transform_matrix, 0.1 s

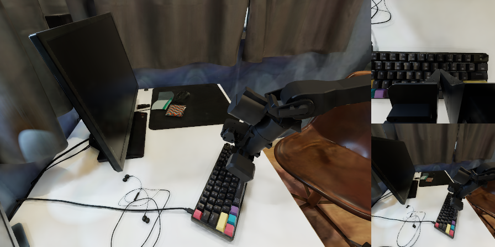R 412 408 67, 38 25 -89, 58 -81 2, 0. Camera 155 690 455, 72 -39 -57, -49 -87 -3
matrix: 0.719 0.582 0.380 0.412 0.527 -0.813 0.249 0.408 0.454 0.021 -0.891 0.067; gripper: 0.000

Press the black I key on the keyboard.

matrix: 0.720 0.580 0.382 0.418 0.523 -0.815 0.250 0.420 0.457 0.020 -0.889 0.061
